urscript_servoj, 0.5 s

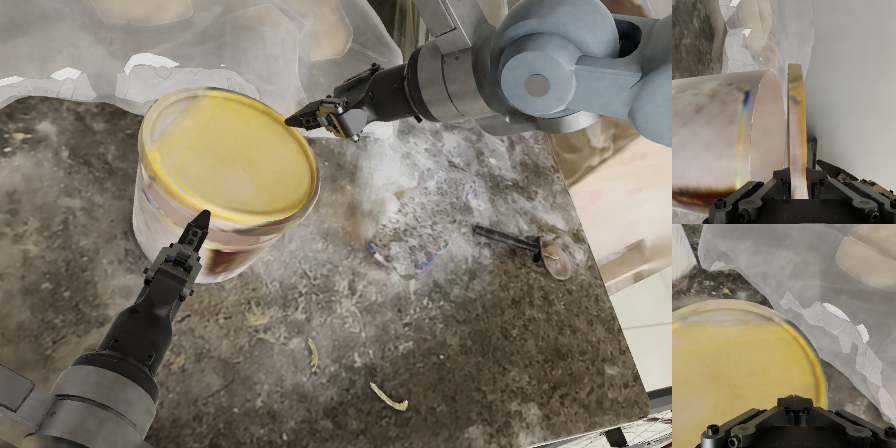R joints 69 58 -114 102 120 -26 1, 552 -76 192, 36 35 -86, 71 -71 0, 0. L joints 83 -70 -16 -131 -104 7 -22, 437 34 177, 84 -52 -16, 14 -8 99, 14. Camera 162 200 708, 41 -46 -79, -21 -89 41
servoj([1.2082, 1.0122, -1.9848, 1.7803, 2.0925, -0.4578, 0.0137]) # right
rq_move(255) # right
servoj([1.4425, -1.2234, -0.2841, -2.2814, -1.8202, 0.1297, -0.3789]) # left
rq_move(221) # left

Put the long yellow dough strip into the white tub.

servoj([1.3396, 1.0229, -2.0788, 1.9327, 2.1556, -0.4907, 0.0378]) # right
servoj([1.6513, -1.1479, -0.4002, -2.3508, -1.8543, 0.1695, -0.1905]) # left
rq_move(255) # left
